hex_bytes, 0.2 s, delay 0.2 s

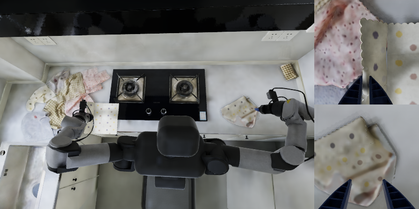R 598 1064 269, -9 96 28, 100 8 5, 44. L -587 1101 263, -24 87 44, 96 26 1, 9. Camera 1196, -7 96 28, 100 7 0

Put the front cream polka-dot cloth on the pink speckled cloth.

8008008008008008008E27F369787A89E824822FFF
